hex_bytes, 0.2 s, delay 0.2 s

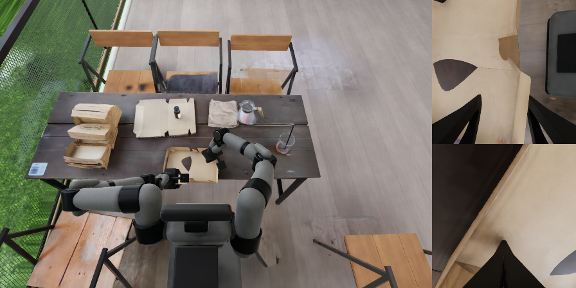R -10 1195 541, -16 99 -5, -83 -16 -53, 0. L -168 1162 414, 43 86 28, 3 30 -95, 49. Camera 1210, 2 88 47, 100 -2 0

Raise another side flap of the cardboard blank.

8047F87FF800800800FFF7FC81E81070D8927CFDAD
